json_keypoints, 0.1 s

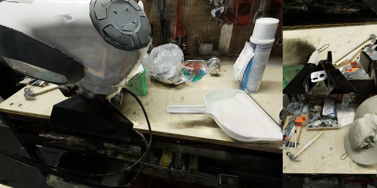R 306 -339 149, 42 57 -71, -33 82 47, 52. Camera -21 -613 430, 77 28 -57, 28 -95 -9
{"arm": {"points": [255.8, -407.5, 233.3, 317.9, -368.4, 131.8, 294.0, -309.4, 165.3]}}

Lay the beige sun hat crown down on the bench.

{"arm": {"points": [280.4, -454.5, 259.7, 349.8, -404.3, 168.3, 320.9, -349.8, 204.3]}}
